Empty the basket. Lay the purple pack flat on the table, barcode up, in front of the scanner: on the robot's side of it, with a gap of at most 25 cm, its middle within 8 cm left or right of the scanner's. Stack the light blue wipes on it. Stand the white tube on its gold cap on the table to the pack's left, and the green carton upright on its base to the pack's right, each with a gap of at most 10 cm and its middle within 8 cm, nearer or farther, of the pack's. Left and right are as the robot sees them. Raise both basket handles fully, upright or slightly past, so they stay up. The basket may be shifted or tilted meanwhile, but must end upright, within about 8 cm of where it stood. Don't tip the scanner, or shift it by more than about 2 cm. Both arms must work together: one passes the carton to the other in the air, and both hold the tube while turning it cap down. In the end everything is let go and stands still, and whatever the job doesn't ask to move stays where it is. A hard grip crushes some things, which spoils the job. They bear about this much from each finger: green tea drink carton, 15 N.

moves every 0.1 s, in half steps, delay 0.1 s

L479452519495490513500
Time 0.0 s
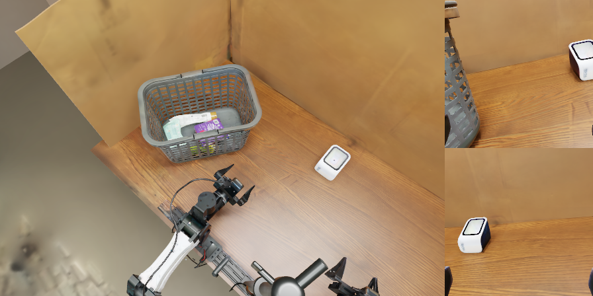C563 R597740262555503584582517446101 L511741339569507572569522431102

L459404538490480525500
L447342557492474527500
L446310563499474523500
L447334576486474518500
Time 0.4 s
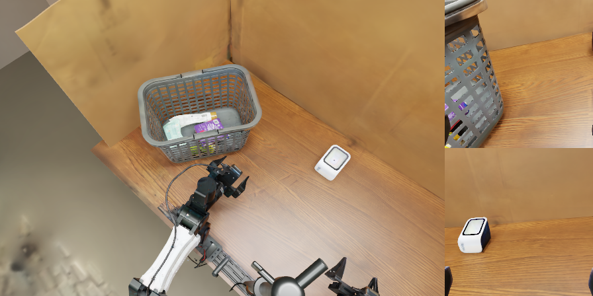C563 R597740262555503584582517446101 L504731346556528578574525437102

L445354585475472512500
L446382598462470497500
L447400602455468487500
L452428601450464472500
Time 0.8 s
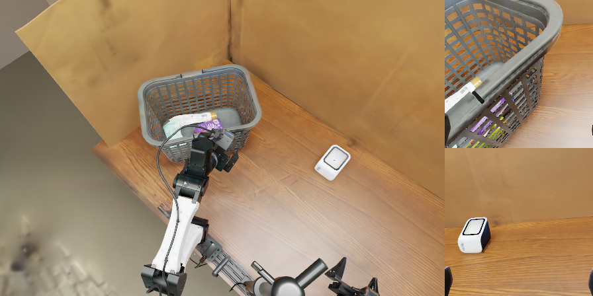C563 R597740262555503584582517446101 L491713364535557575585516449102

L457448601448460461500
L459470594447458454500
L461482593448456450500
L461504590447456448500
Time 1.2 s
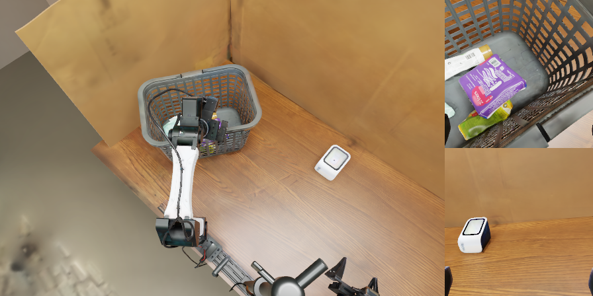C563 R597740262555503584582517446101 L481714380529578556595485471102

L462520592446456449500
L458538593446456449500
L455552596447454448500
L456554589453458451500
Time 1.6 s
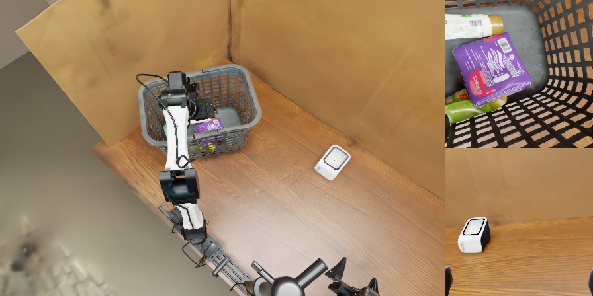C563 R597740262555503584582517446101 L472725394536588532591460507102

L461552582460462453500
L475530564475470464500
L484514550487478471500
L496492531498486483500
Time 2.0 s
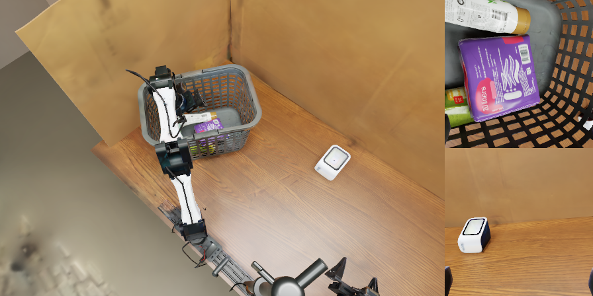C563 R597740262555503584582517446101 L465737404547586518579449533102

L502480520505492487500
L504478513506494492500
L502480511505496493500
L501482510506496495500
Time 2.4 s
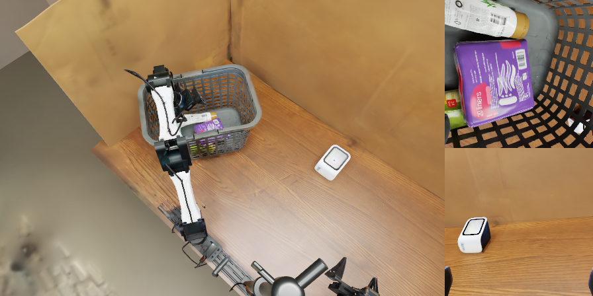C563 R597740262555503584582517446101 L466737405550585519577447535102

L501484510506496495500
L500490508504498496500
L498492507
L498492507
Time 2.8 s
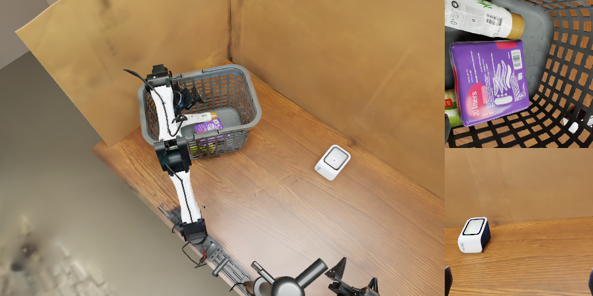C563 R597740262555503584582517446101 L466735406551583521576445535102

L500500503
hold
L500504500
L500504500
L500504500
hold
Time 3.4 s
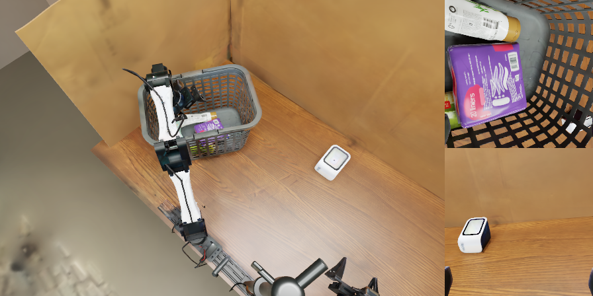C563 R597740262555503584582517446101 L466735407551583522575444535102

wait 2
L498538486502510496500
L498576472503520489500
L499598449502528485500
L500578443509534483500
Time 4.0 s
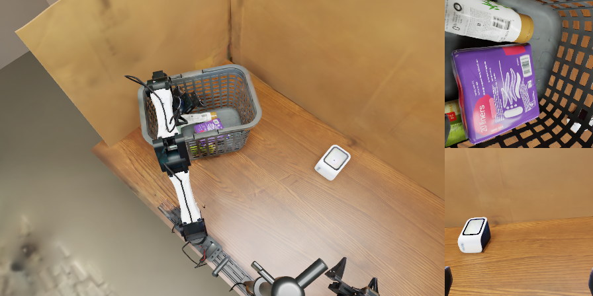C563 R597740262555503584582517446101 L465747405555581517574442534102

L507556448519538482500
L509552457523538481500
L520552465522536480500
L528556474519532477500
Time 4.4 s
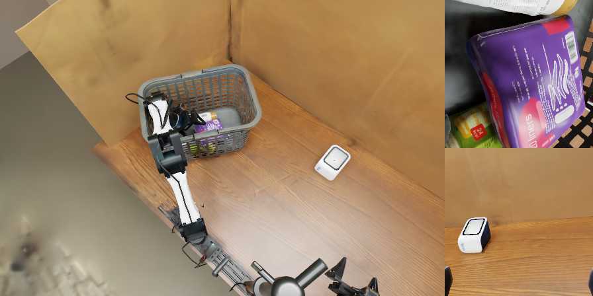C563 R597740262555503584582517446101 L465764397566574509572433520102

L540554488515528475500
L547556492508522473500
L551540497505516473500
L555520498505510473500
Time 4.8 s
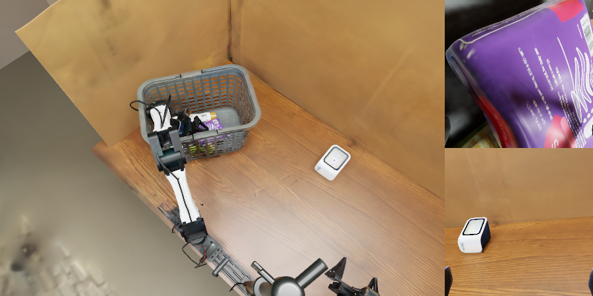C563 R597740262555503584582517446101 L469772397575566506565425509102

L559506500504508475500
L564506499501508475500
L564506499500506476500
L562508500500504479500
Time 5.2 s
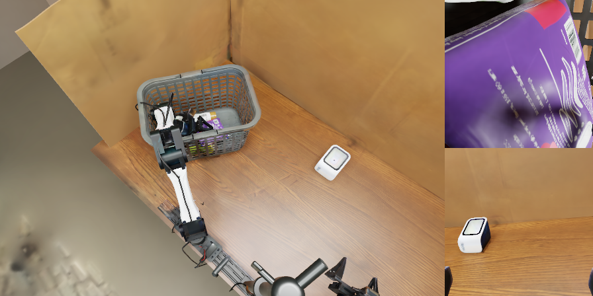C563 R597740262555503584582517446101 L476771399582556508556417505101

L561508498497504481500
L562510497494504484500
L561510498491502487500
L559512500489502488500
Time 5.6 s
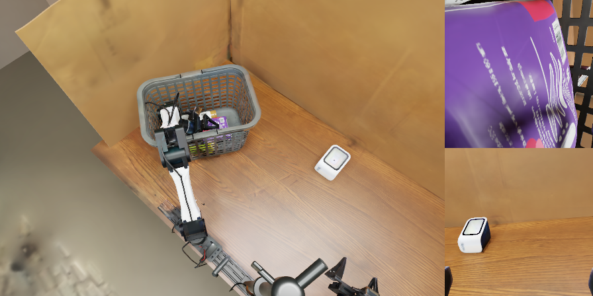C563 R597740262555503584582517446101 L483771402586550509550414501101

L558512498489502491500
L555514501489502491500
L554514500489502494500
L551512499487502495500
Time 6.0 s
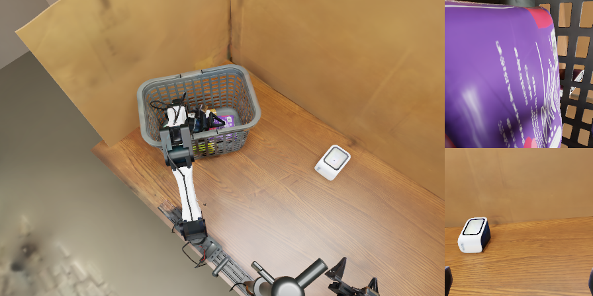C563 R597740262555503584582517446101 L490770405588547509547412501101

L547502498487502498500
L543490499489502500500
L538472503492498500500
L532454508497494500500
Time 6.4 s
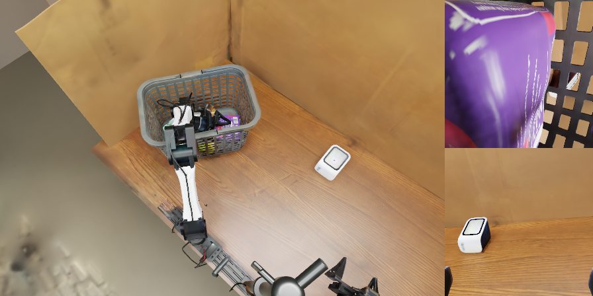C563 R597740262555503584582517446101 L495770405588547506547412505101

L532444511500492500500
L534434507501490501500
L542440502501492501500
L550450498
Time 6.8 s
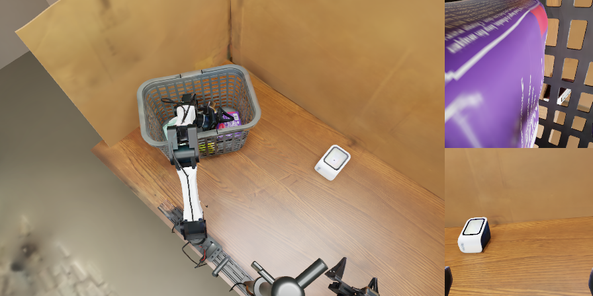C563 R597740262555503584582517446101 L499767409587547511547412507101

L532474490497502500495
L509490483497506500495
L491500484500510500490
L485508492507514499490
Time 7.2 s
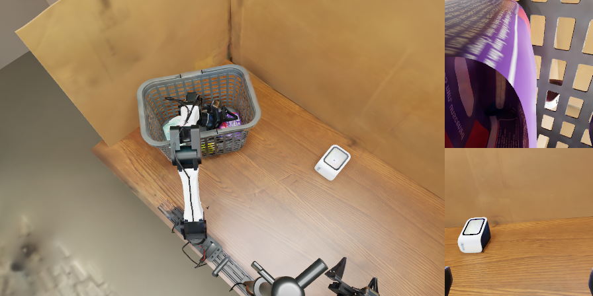C563 R597740262555503584582517446101 L502767407587548508547412511095

L489508502511512500490
L493502504513508499490
L499492501510506499490
L501488501507504499490
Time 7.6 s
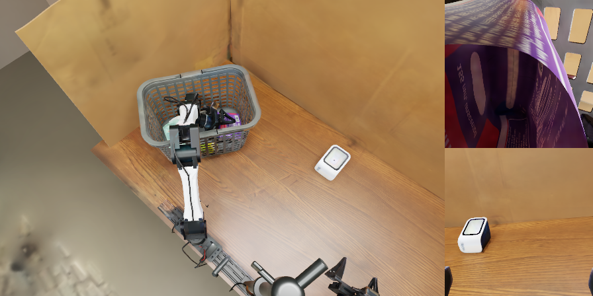C563 R597740262555503584582517446101 L500769406588548505548412507078

L500488503507504499490
L500488503506502497490
L501490501504502499490
L503494500501502499490
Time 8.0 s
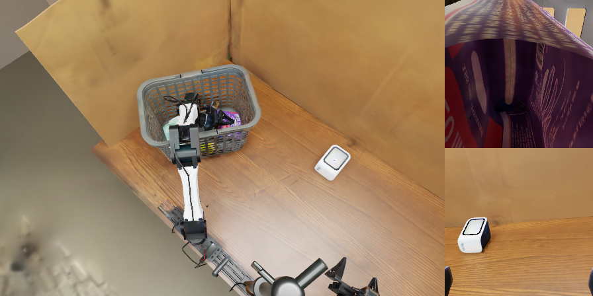C563 R597740262555503584582517446101 L500768407588548505548412505062

L503494500501500499490
L504496502501500499490
L504498499499500499490
L501498499499500499490
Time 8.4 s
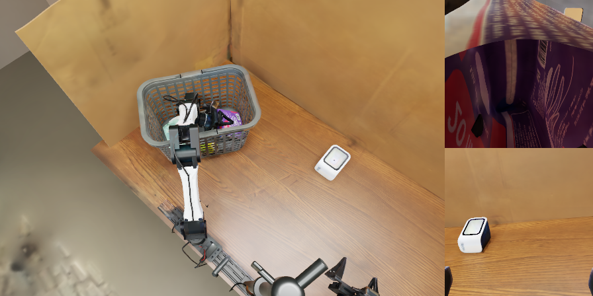C563 R597740262555503584582517446101 L500768407588548505548412505052

L501498499500500497490
L501498499500500497490
L501498499499500499490
L501498499499500499490
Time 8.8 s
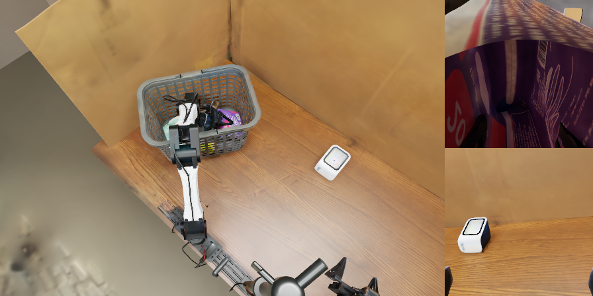C563 R597740262555503584582517446101 L500768407588548505548412505048

L501498499499500499495
L501498499499500499495
L489478497499500499495
L476458495500500500505
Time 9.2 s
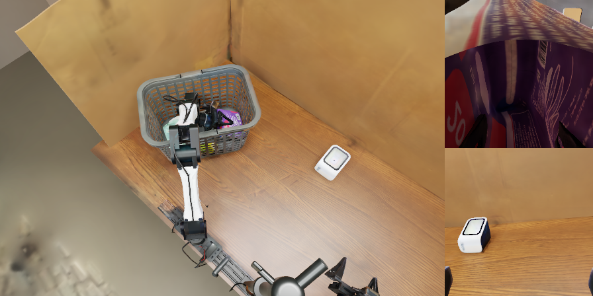C563 R597740262555503584582517446101 L500767406588547504547412506048

L473452500
L470454506510500502500
L476462506511500503500
L481468506511500503500
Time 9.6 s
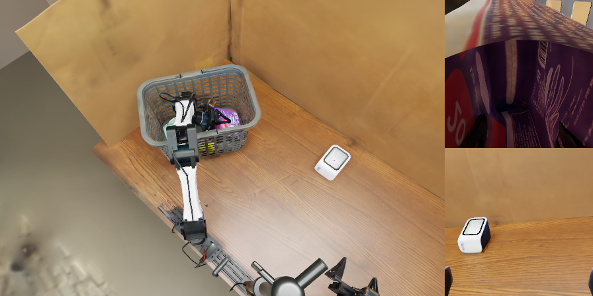C563 R597740262555503584582517446101 L497762405589546503545411509048

L487476504510502505500
L490480504510502505500
L490484507510500505500
L490488504507500505500
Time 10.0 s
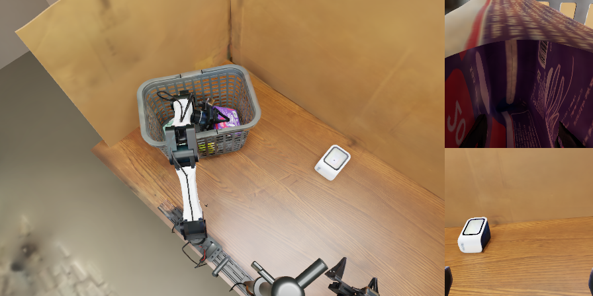C563 R597740262555503584582517446101 L496760405589545504545411507048

L490488504507500505500
L490488504507500505500
L493488504505500506500
L496490501504500504500
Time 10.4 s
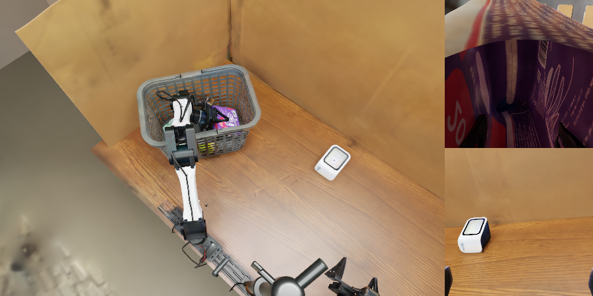C563 R597740262555503584582517446101 L495760406589545505545411506048

L497492500
L497494500
L497492500
L499492499
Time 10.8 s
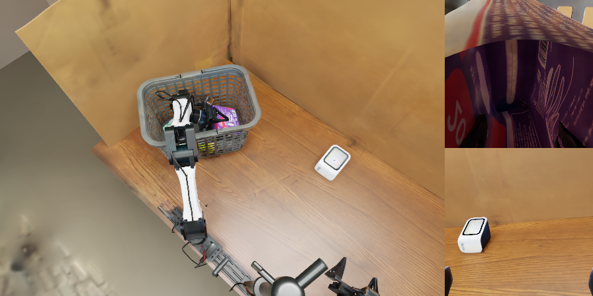C563 R597740262555503584582517446101 L495760406589546505546411505048

L499492499
L500494500
hold
hold
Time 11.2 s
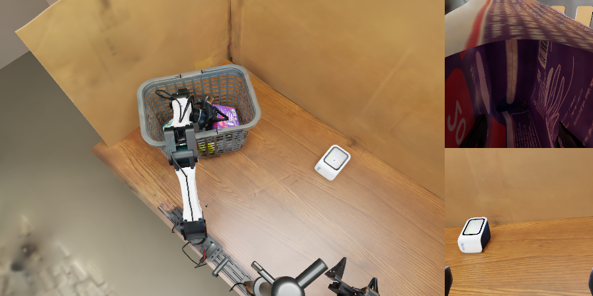C563 R597740262555503584582517446101 L495758406588547505547412504048

L500504500
L500504500
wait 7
L494466503522502518500
L487428507545506535500
L486384505563504548500
L484362501570504553500
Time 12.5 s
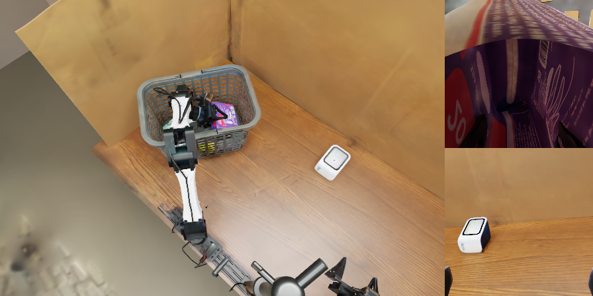C563 R597740262555503584582517446101 L492749408581556515558419488048

L489362491561496552500
L495376486554490551500
L502382479545478540500
L505380473538470530500
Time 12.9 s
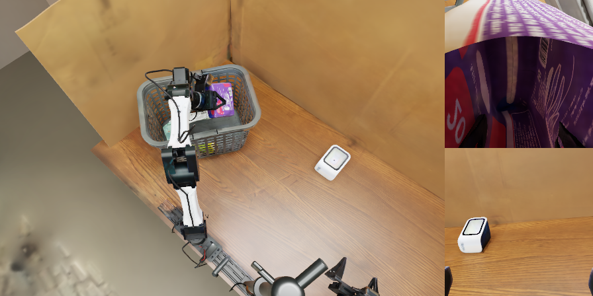C563 R597740262555503584582517446101 L491721407565563541576447462048

L519382461528464513500
L530386453523460498500
L552408441509460481500
L568424435501460466500
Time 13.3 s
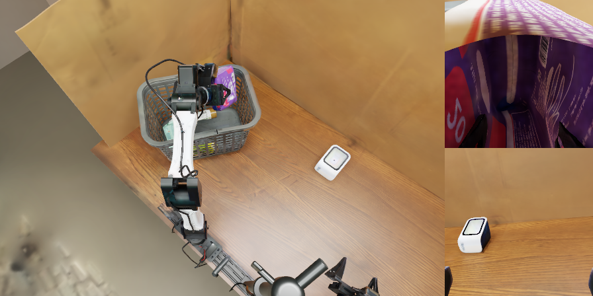C563 R597740262555503584582517446101 L497696399556553563582457463048

L585458430486466453500
L597484428477472445500
L605524428467478443500
L612550430461482446500
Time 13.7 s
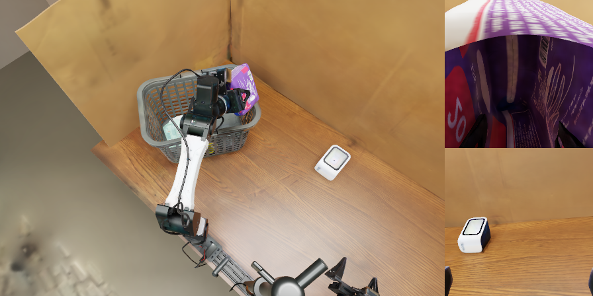C563 R597740262555503584582517446101 L515686385563538567572438468048

L608580434457484453500
L603594438457486458500
L595610440460486466500
L590616439462486470500
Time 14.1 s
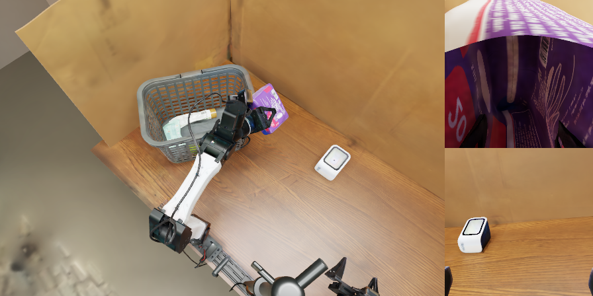C563 R597740262555503584582517446101 L535697371572533560555419479048

L582624438466484474500
L578626440468482477500
L569632442470482479500
L565636443471480480500
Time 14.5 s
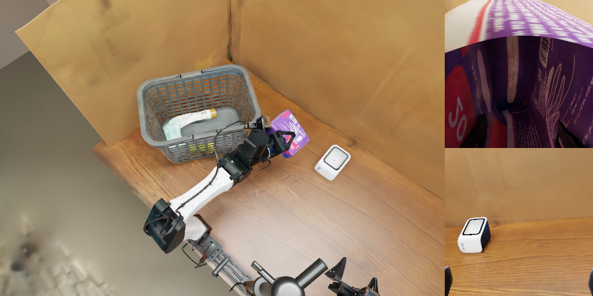C563 R597740262555503584582517446101 L552714358578529556541409489048

L560654445471480486500
L559670443469480490500
L549674447472478493500
L542674448475478493500
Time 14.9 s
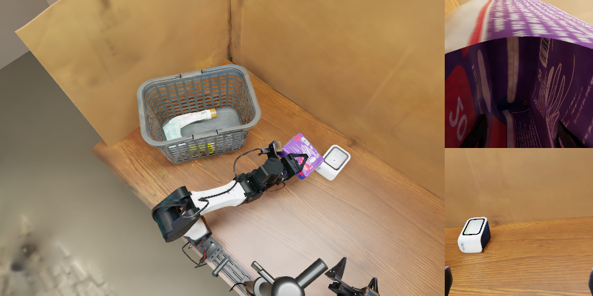C563 R597740262555503584582517446101 L565733346580524555530404499048

L535676455476478495500
L530680462478478496500
L518670472480480499500
L509658481483482502500
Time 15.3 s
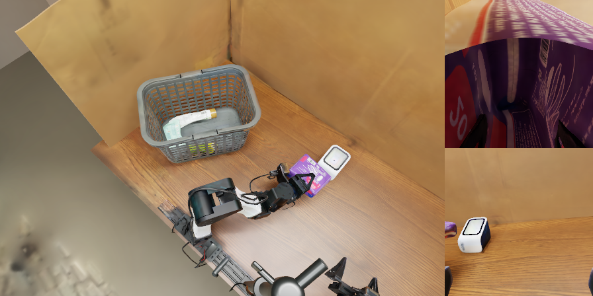C563 R597740262555503584582517446101 L575756338580522556521403508048

L496630490487484504500
L492608494491486505500
L489578497494488503500
L490560498497490503500
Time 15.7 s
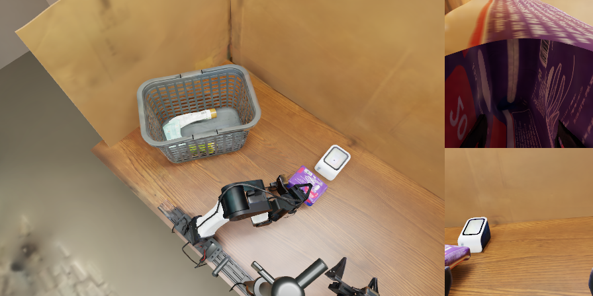C563 R597740262555503584582517446101 L575773336577525558521403514048

L492544500497492503500
L493536498499494501500
L494526500
L494524500499494501500
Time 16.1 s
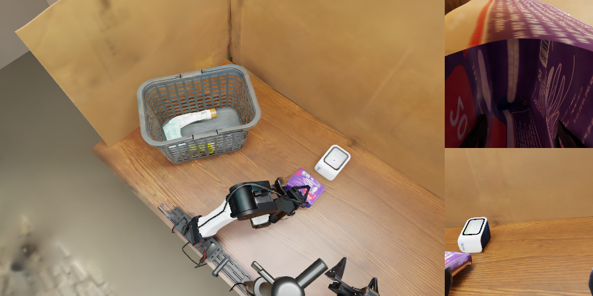C563 R597740262555503584582517446101 L575776336577525559521403514048

L493520498498494504500
L494518500500494503500
L493518498500494503500
L493518498500494503500
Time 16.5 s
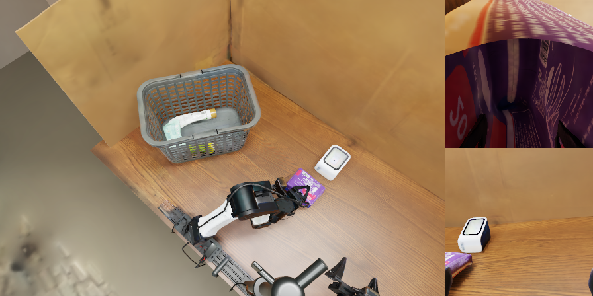C563 R597740262555503584582517446101 L575777336576526559521403514048

L494516497
L496508498
L497504500
hold
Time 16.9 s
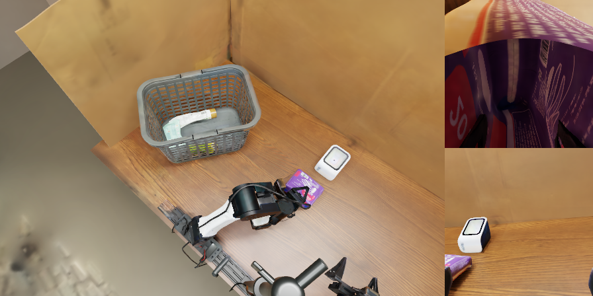C563 R597740262555503584582517446101 L574778336575526561522404515048

hold
hold
hold
L504506502493502510514
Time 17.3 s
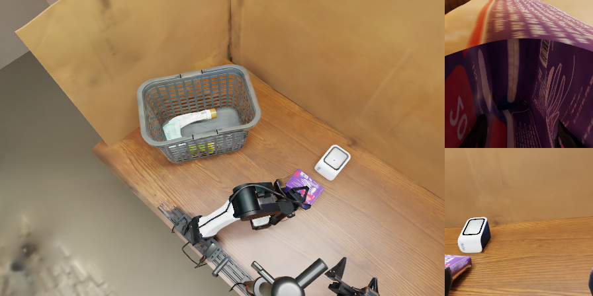C563 R597740262555503584582517446101 L574778336575526561522404515048

L507508505485502516509
L507498505479502522529
L507486505478502520523
L497490494475504520522
